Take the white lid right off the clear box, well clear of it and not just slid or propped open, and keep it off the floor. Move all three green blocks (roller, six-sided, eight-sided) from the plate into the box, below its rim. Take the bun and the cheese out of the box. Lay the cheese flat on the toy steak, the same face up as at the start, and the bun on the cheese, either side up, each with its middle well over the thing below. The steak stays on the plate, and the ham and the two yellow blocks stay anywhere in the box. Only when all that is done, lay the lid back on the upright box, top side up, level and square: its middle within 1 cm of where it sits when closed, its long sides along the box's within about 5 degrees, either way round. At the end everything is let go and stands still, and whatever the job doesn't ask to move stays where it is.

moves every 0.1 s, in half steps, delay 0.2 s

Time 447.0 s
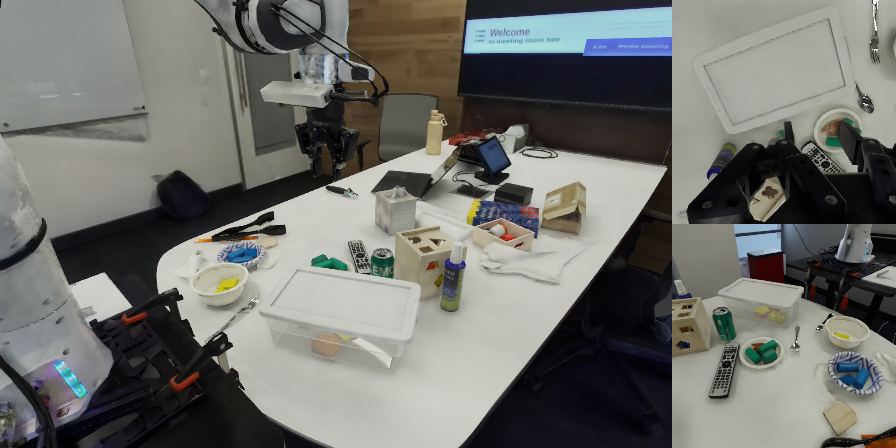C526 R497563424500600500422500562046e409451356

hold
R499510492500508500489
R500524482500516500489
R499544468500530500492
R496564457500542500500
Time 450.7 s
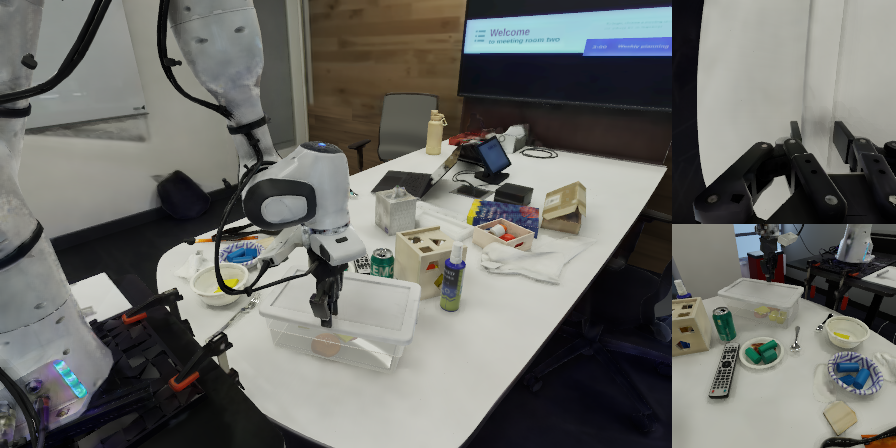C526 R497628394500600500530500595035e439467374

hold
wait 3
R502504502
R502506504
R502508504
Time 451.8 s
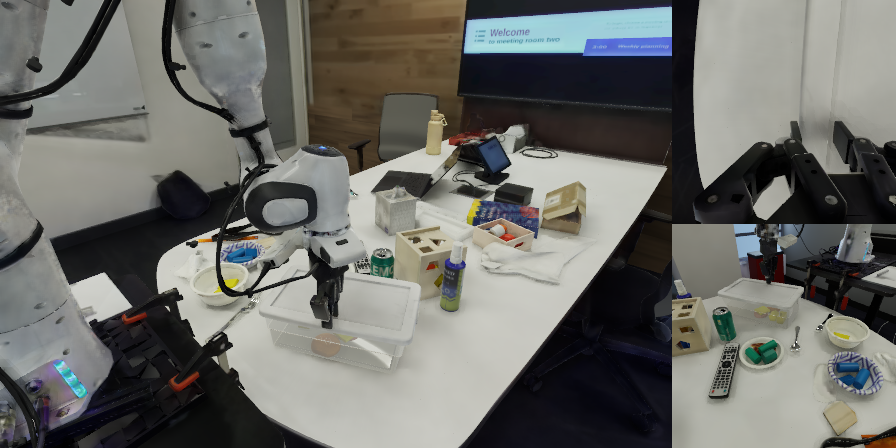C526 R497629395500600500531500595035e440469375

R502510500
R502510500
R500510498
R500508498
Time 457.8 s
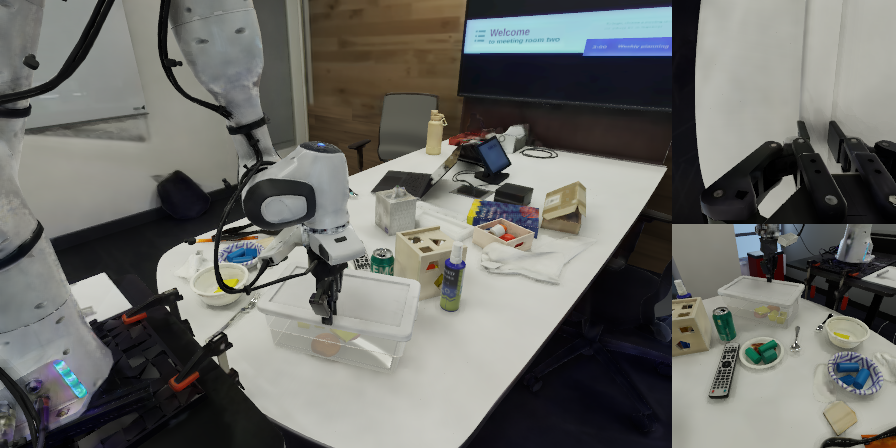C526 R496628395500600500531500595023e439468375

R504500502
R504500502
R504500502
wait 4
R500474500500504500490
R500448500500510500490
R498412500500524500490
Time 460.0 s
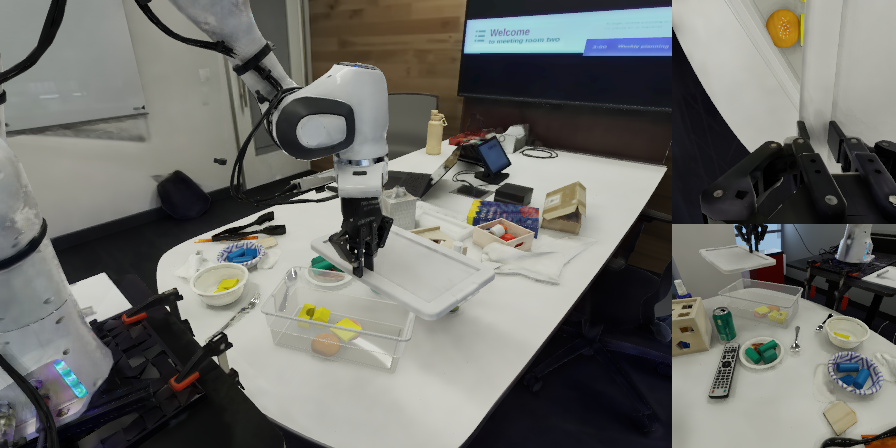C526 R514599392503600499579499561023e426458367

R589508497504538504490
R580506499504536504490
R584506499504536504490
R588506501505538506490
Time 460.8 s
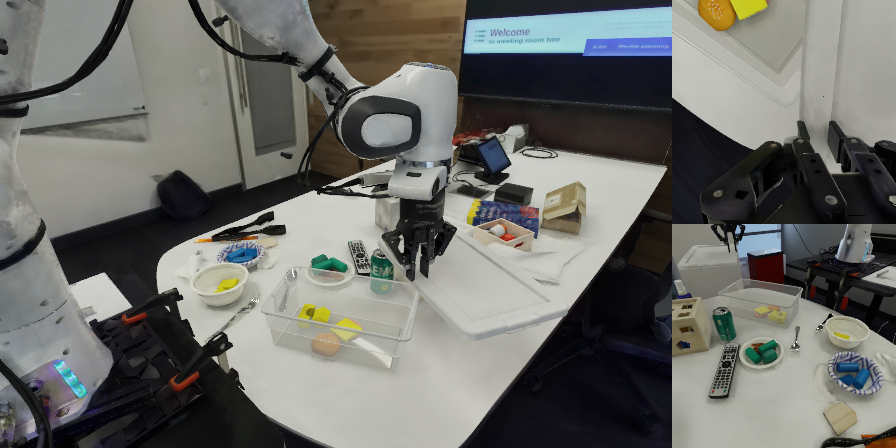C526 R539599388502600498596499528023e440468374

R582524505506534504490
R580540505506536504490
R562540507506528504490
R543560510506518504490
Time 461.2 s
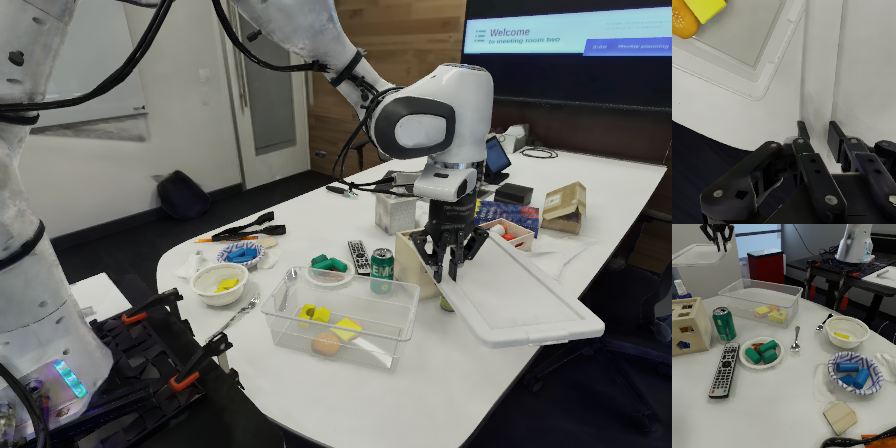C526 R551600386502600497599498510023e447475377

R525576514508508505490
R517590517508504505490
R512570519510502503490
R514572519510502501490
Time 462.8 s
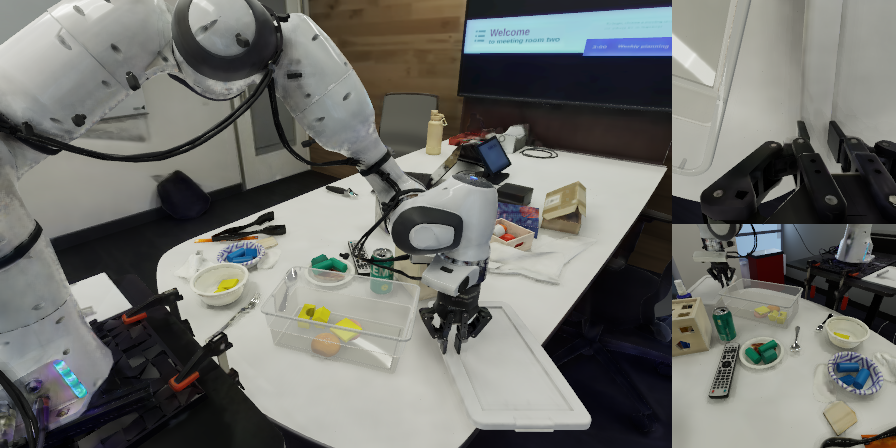C526 R556643385499600495600501500023e464504383

R513540517512500499490
R515530517512500499490
R512526519512500497490
R512524519510500497490
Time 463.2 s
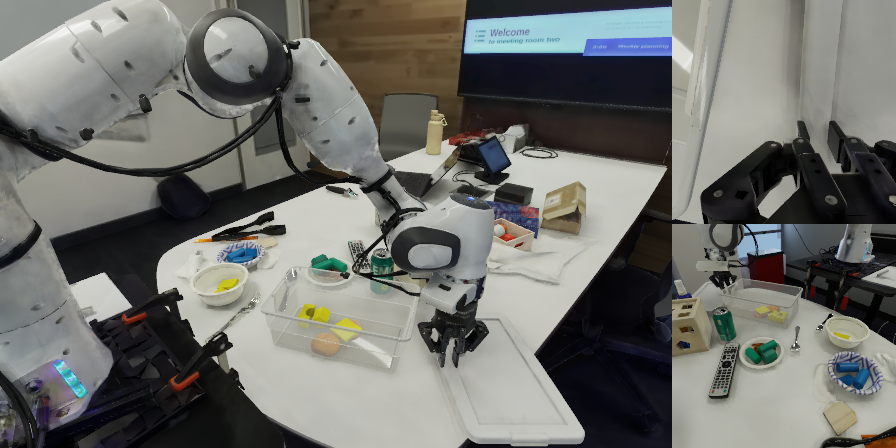C526 R556651385499600495600501500023e466511383

R510524519510498499490
R509522517510498499490
R509522517512500499490
R509520517512500499490
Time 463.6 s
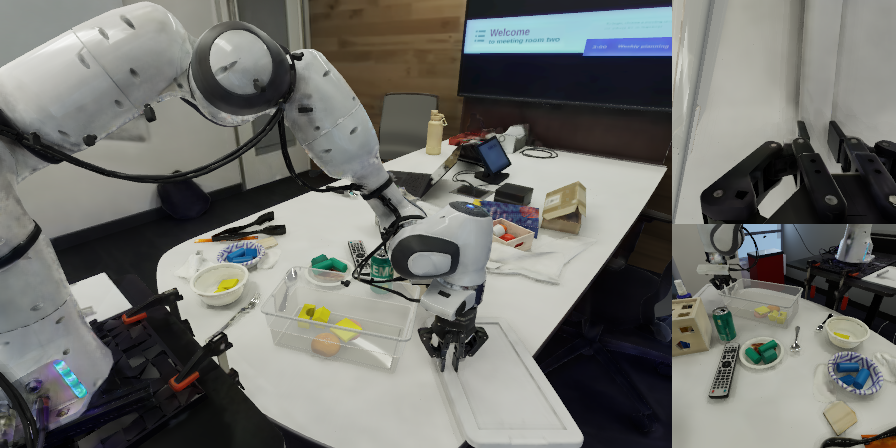C526 R557655385499600495600501500023e467514383

R507516515512500499490
R507512515510500499490
R505510514510500501490
R505508514510500501490
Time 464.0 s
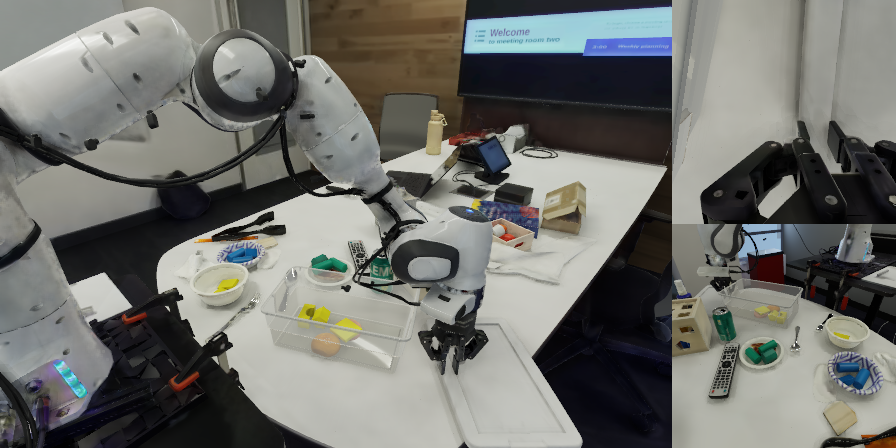C526 R557657385500600495600500500023e467515382

R505506514510500501490
R503506514510500501490
R503504512510500501490
R503500508506498501490
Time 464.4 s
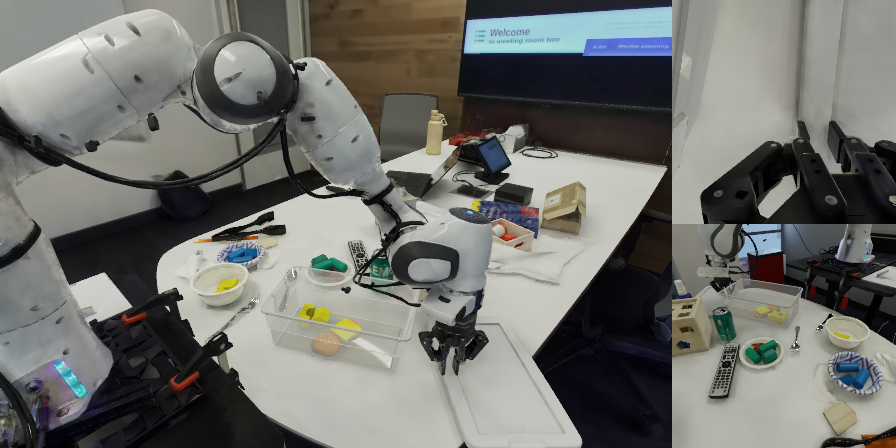C526 R557657386500600496600500500023e468516382

R501500506
hold
R498500504
hold
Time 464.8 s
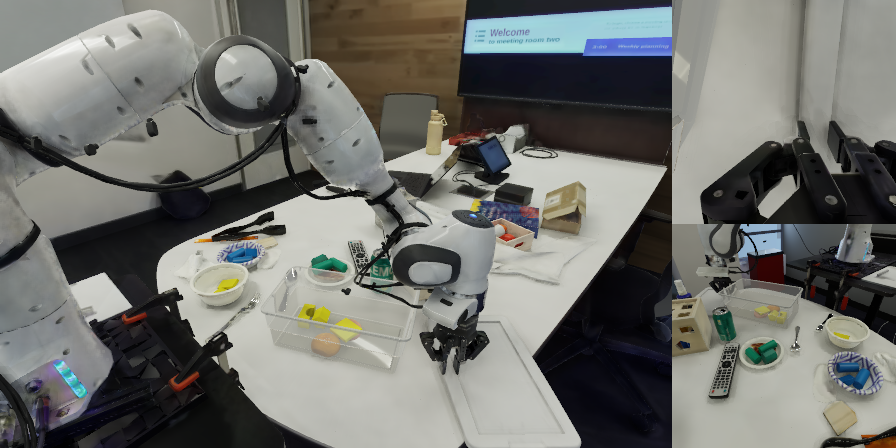C526 R558658387500600500600500500023e468517381

hold
hold
R498500500500502500523
R498500500500502500523
R498500500500500500523
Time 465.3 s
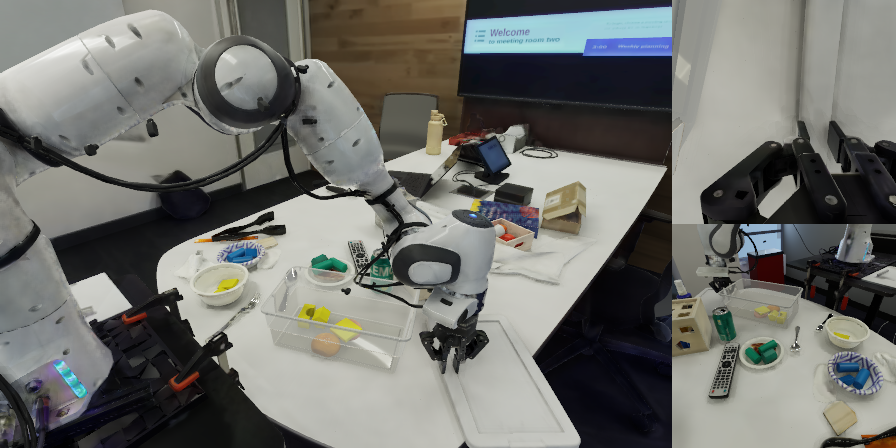C526 R558658387500600500600500501024e468517381

R498500498500500500516
R498498498500500500507
hold
hold
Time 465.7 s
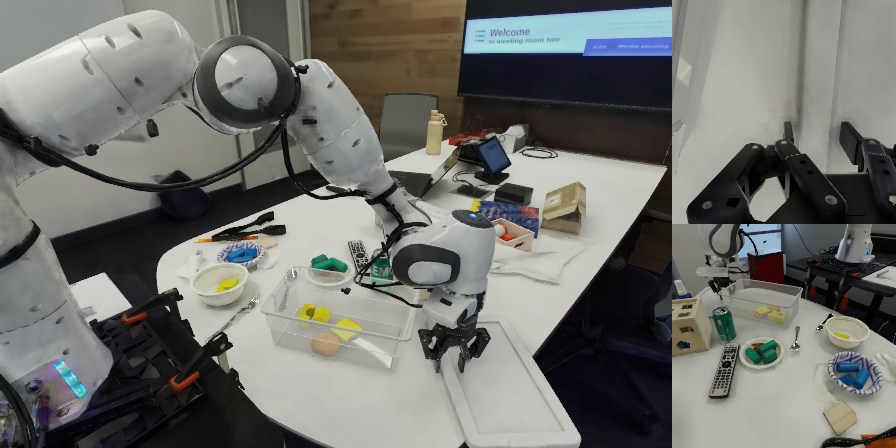C526 R558658388500600500600500500047e468516381

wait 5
R498470498
R498442498
R498402498500492500500
R494368496498484502500
R484348495498470504500
R477342492496458504500
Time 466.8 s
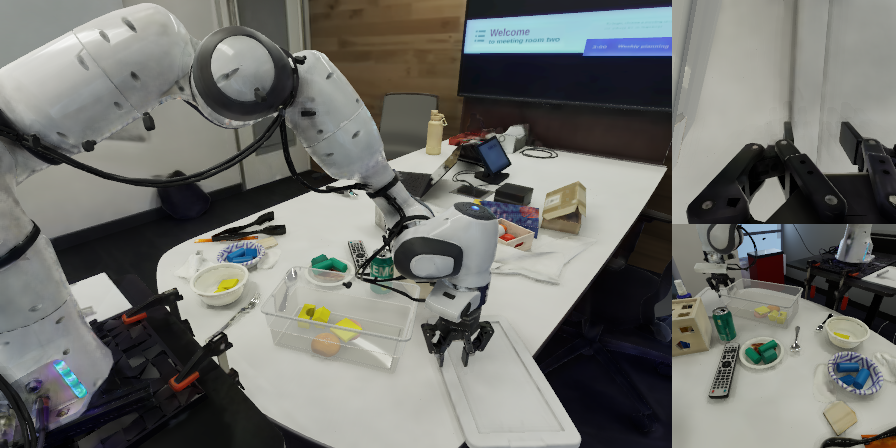C526 R560652388501600501600499502047e467512380

R468346493494452503500
R462356493494448505500
R451370504494446505500
R443384513494446505500
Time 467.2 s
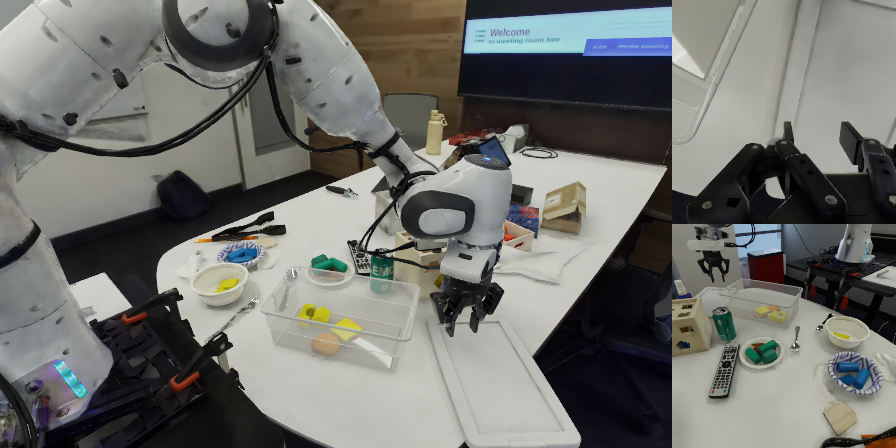C526 R562631389502600503598497522047e463498379

R429400530494446503500
R416414543494446503500
R409432553494450503500
R405444556494454503500
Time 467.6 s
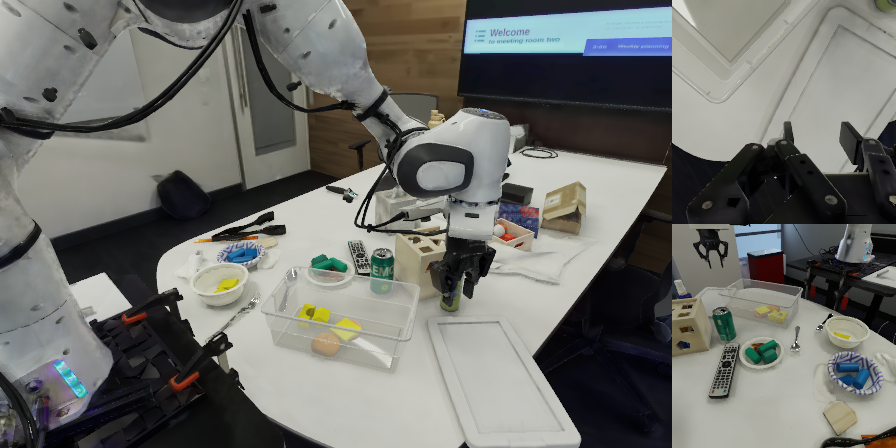C526 R557614393501600502588498547047e456486377

R414456547494460503500
R418458543496462502500
R422458544496462502500
R429460538496464500500
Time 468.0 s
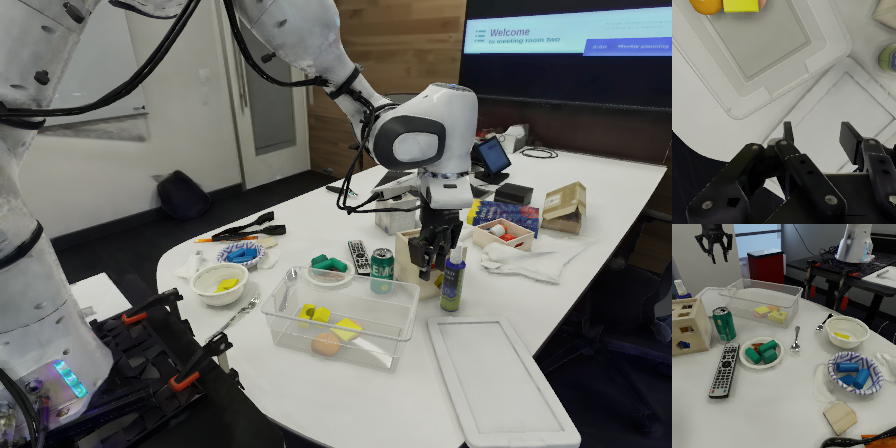C526 R547607403500600502575499566047e449477378

R428460542496464500500
R426458546496462498500
R432462542494464498500
R430460544494464498500
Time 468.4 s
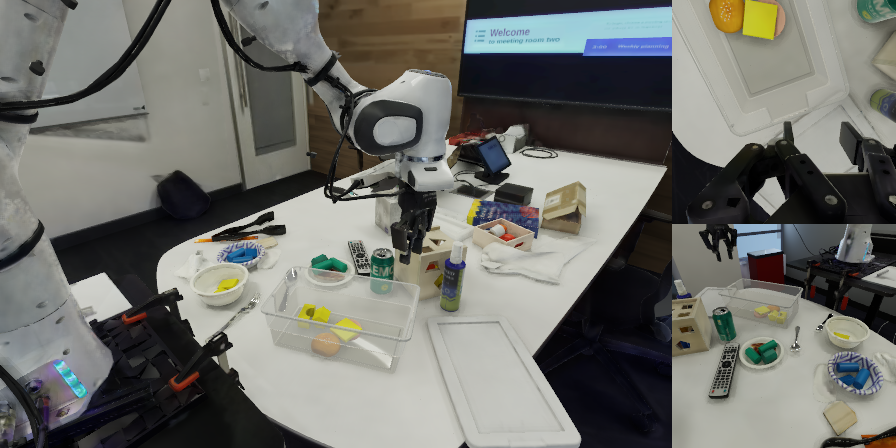C526 R537602412499600502562499579047e443472378

R430460544496462498500
R434462541496466498500
R432460540496464498500
R432460540496462498500
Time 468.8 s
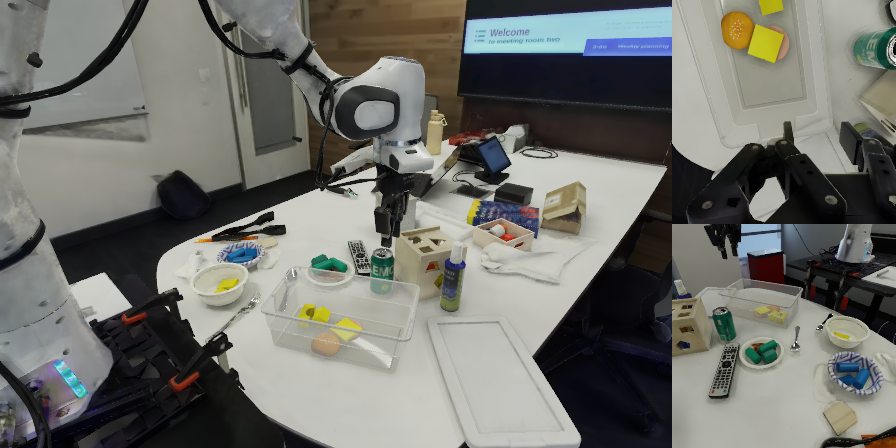C526 R528597421499600502546499589047e438468377

R435462539494464498500
R433462538494464498500
R430460540494464499500
R435462537494466499500
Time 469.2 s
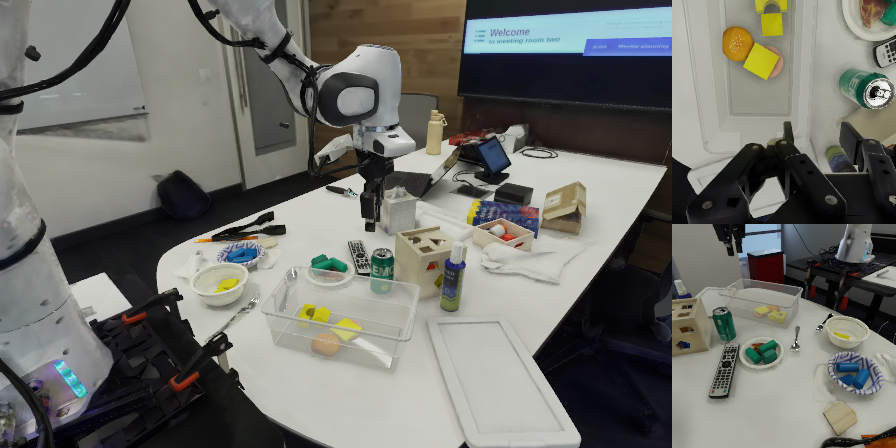C526 R520593430500600502529498596047e433465377

R437464535494466499500
R443466527494470499500
R450470522494472499500
R459474515494476498500
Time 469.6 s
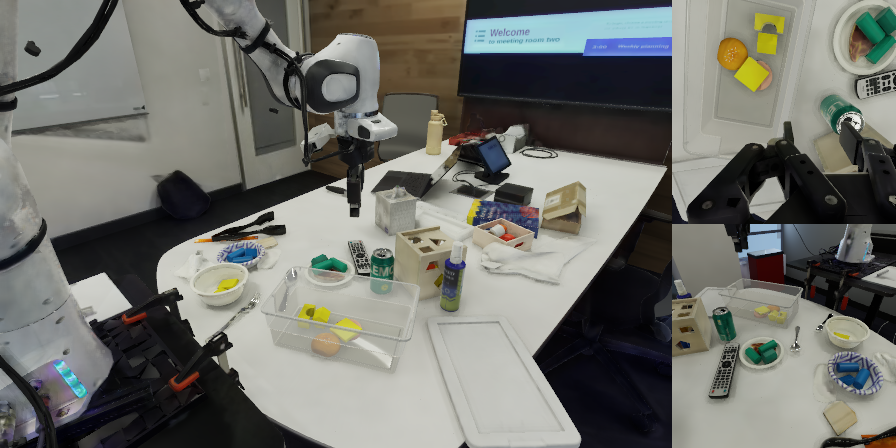C526 R511588439499600502512498599047e428462376

R469480505494482498500
R474484502494486498500
R476486498492488499500
R478486498492490499500
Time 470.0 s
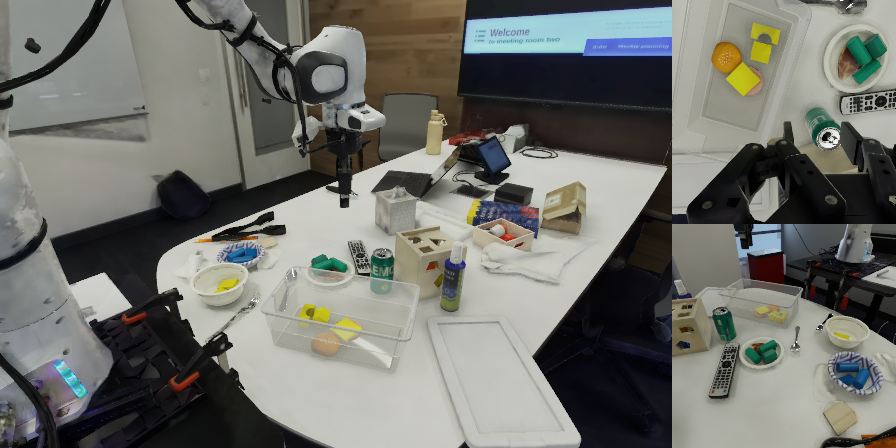C526 R505585444499600503500497600047e426461376

R480486498494490499500
R482486498494490498500
R482486498494490498500
R484486497494492498500
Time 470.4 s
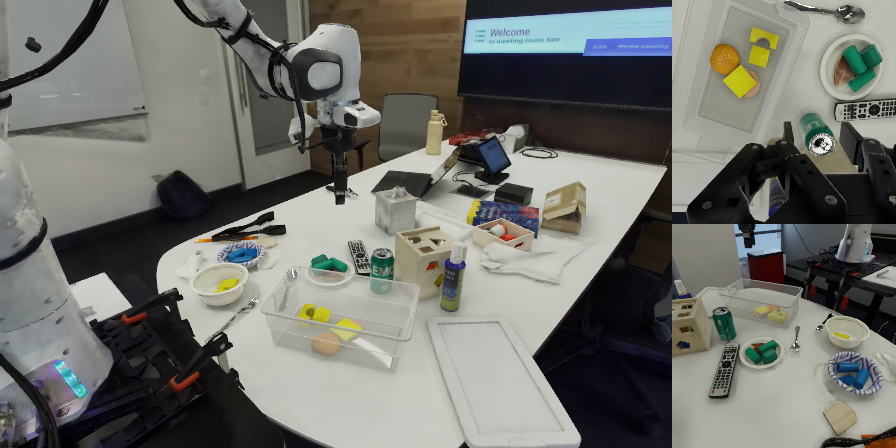C526 R503584446499600503495497600047e425460376

R487488493494494498500
R491490487492496497500
R493492483492498499500
R493494483492498499500
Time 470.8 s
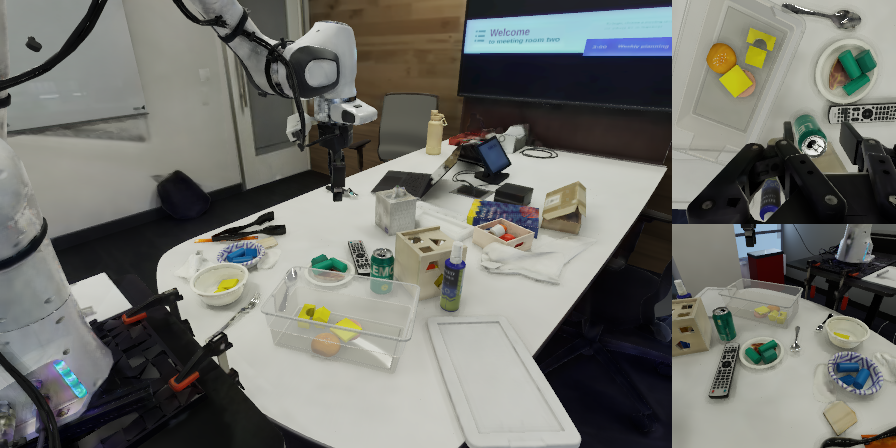C526 R501583448499600503492497600047e424460376

R495494486494500499500
R497494486494500498500
R497494488
R497494492
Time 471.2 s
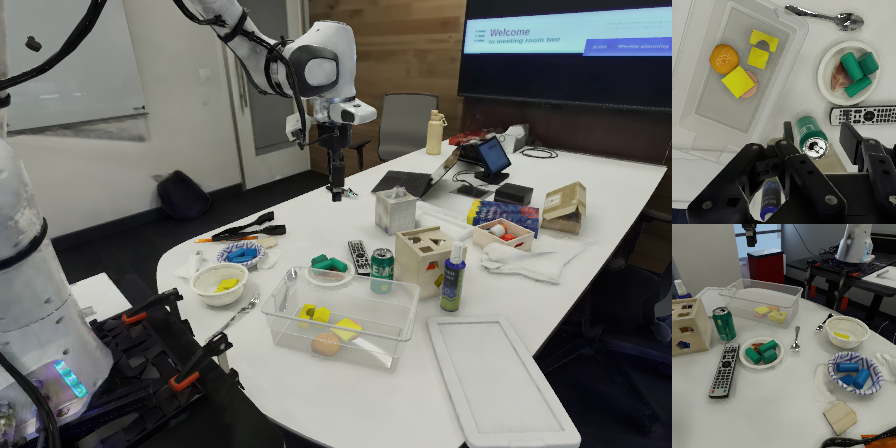C526 R501583447499600502491498600047e424460376

R497498494
hold
hold
hold
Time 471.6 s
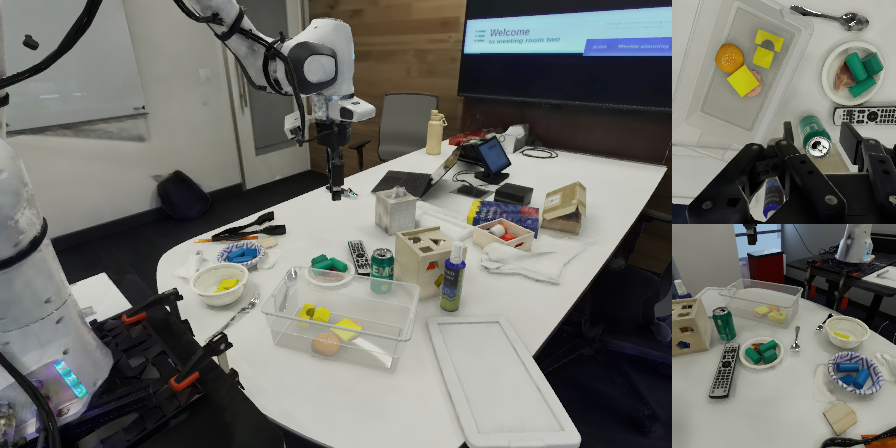C526 R500582446500600500490500600047e423459375

hold
hold
hold
hold
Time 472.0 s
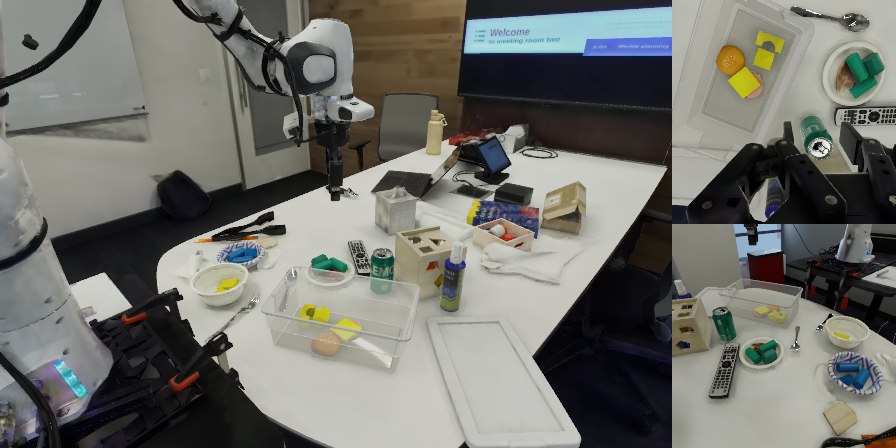C526 R500582446500600500491500600047e423459375

hold
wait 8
R502522522500492500534
R503542540500484500534
R505564559500476500531
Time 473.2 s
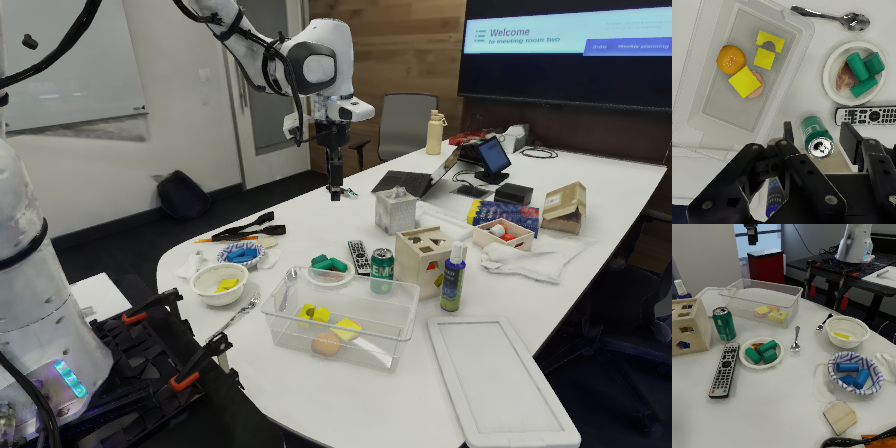C526 R500582446500600500491500600048e423459375

R508578571500472500522
R511586579500470502514
R515570565500478502505
R517568566500476502500
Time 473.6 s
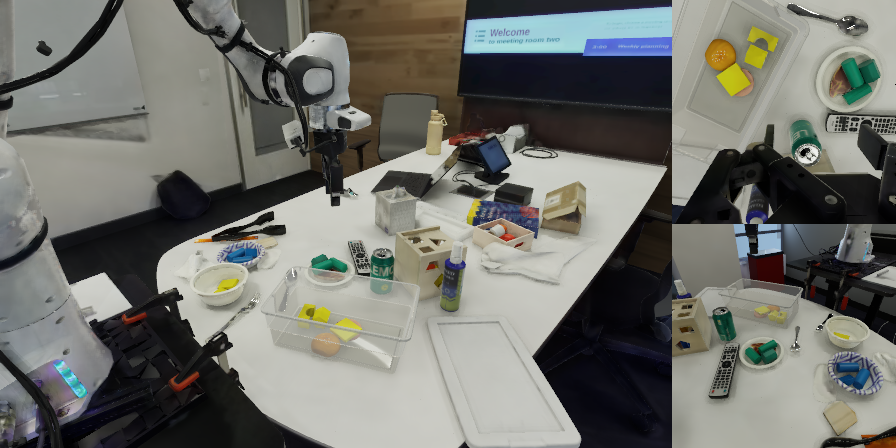C526 R499589452501600500482501598078e426462380

R516568570502474500500
R516572576502472500500
R513562565502478502500
R512568567500476502500
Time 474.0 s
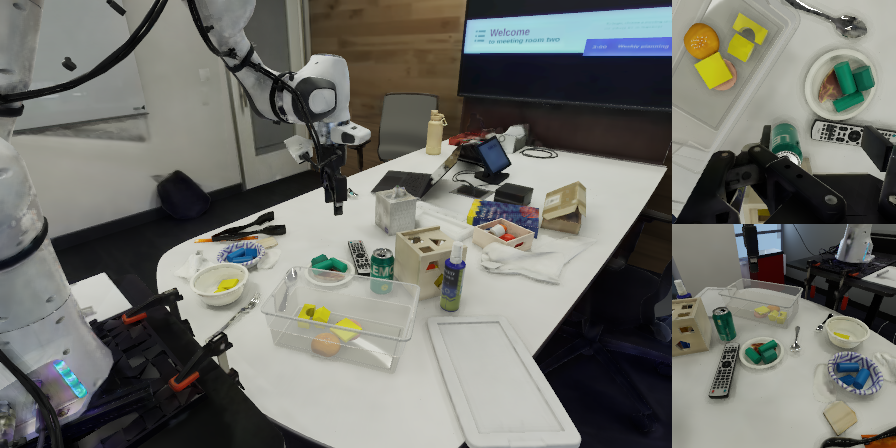C526 R499598460501600499471501596081e430469387

R514570571500474502500
R513576579502472500500
R512566567502478502500
R512570567502476502500
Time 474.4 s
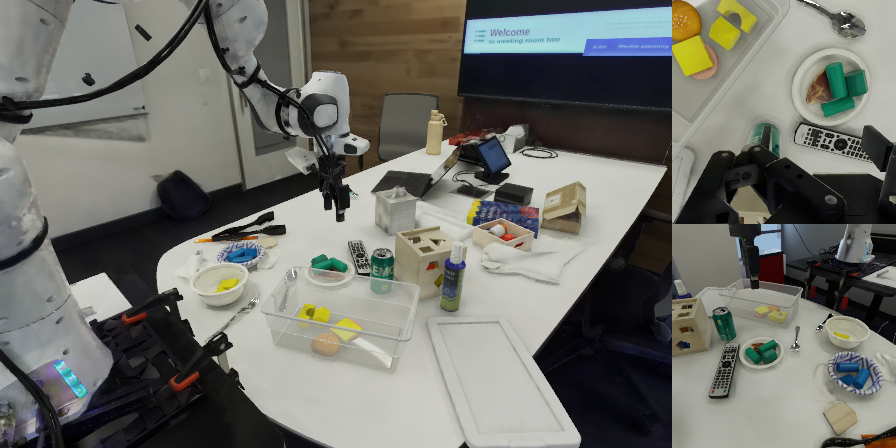C526 R500607468501600499461501592081e434476393

R514574569502474502500
R514580575502472502500
R513568565502476502500
R511576563502476502500
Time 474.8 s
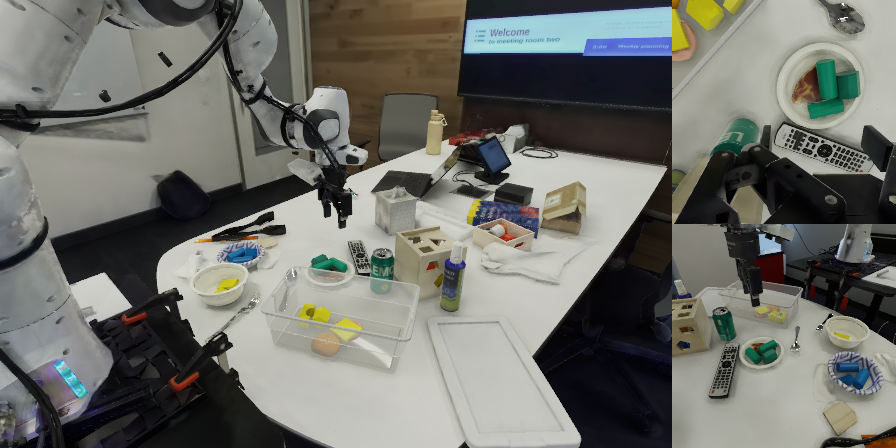C526 R500616475501600499451502587081e438484399

R511578557502476502500
R512578553502476502500
R510574549504478502500
R511556541504482502500
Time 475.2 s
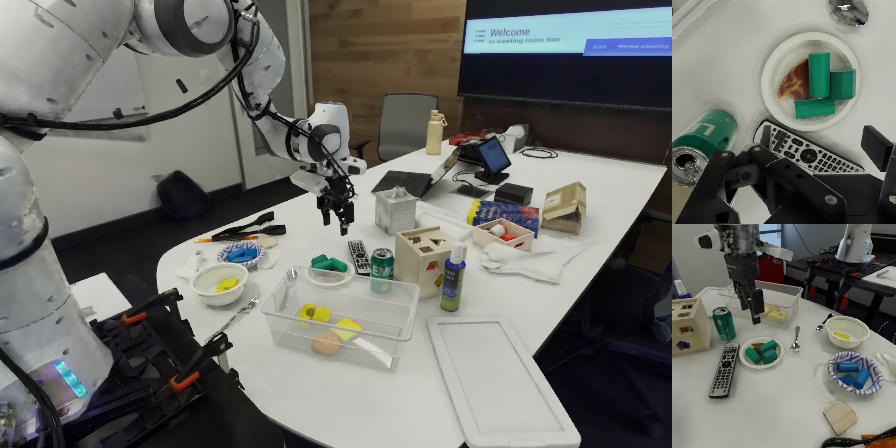C526 R500625482501600498441502581081e441493404

R509548533504484502500
R510542527504486502500
R508538523504488502500
R506536521504490502500
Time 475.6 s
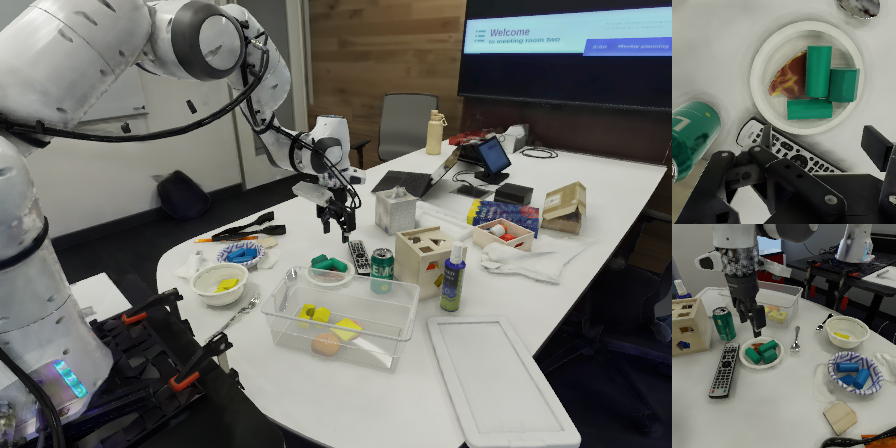C526 R500633486501600498435502576081e443501407

R506532519504492502500
R504530518504492502500
R504530518504492502500
R504530518504492502500
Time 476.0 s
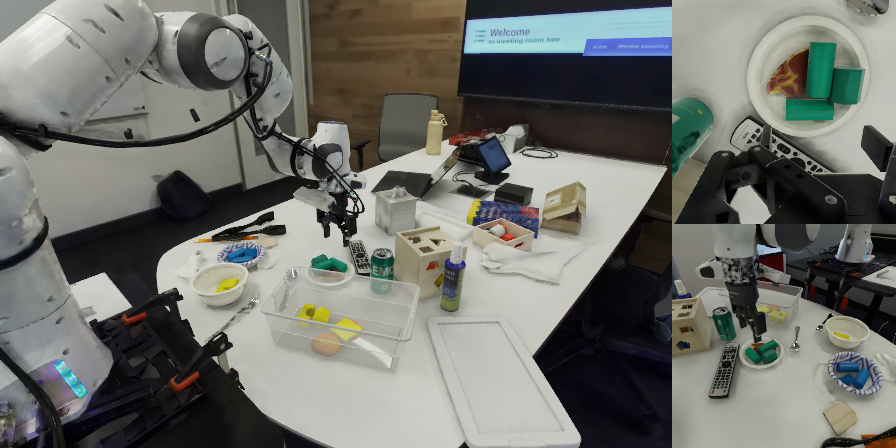C526 R501637487501600498432502574081e443504408

R505526516504494502500
R505520516504494502500
R505514514504496502500
R503510514
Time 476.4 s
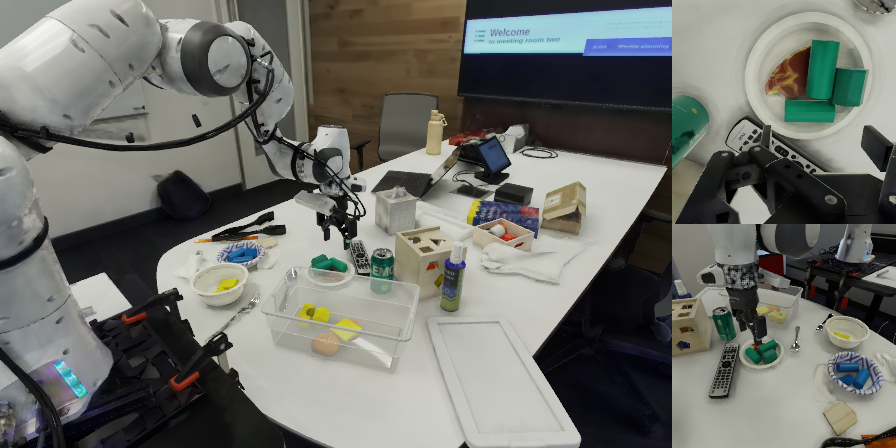C526 R501640487501600498431502572081e444507409

R503510512
R503510512
R503510510
R503508506
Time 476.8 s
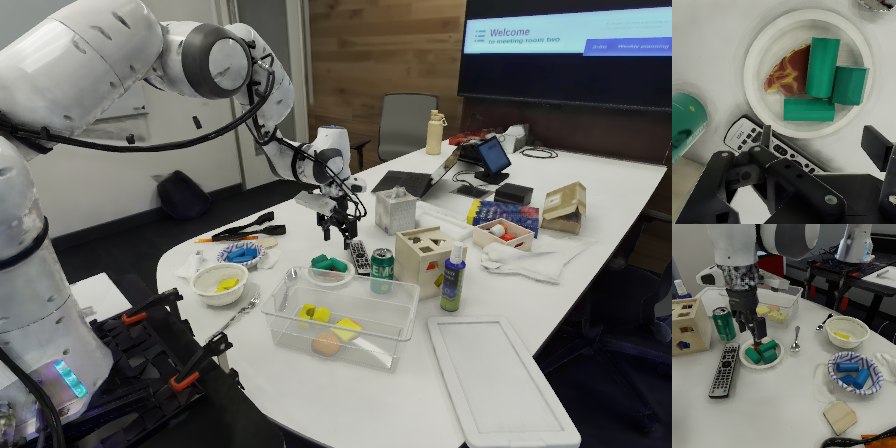C526 R501640488501600499430502572081e444507409

R504506502
hold
hold
hold
